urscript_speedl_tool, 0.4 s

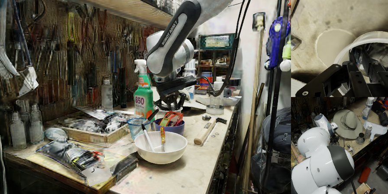R 121 237 825, 25 95 19, -95 28 -13, 18. Camera 266, 0 19 98, 100 2 0

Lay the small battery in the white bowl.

speedl(in_tool([0.000, 0.001, 0.000, 0.00, 0.00, 0.00]), a=5)
rq_move(203)
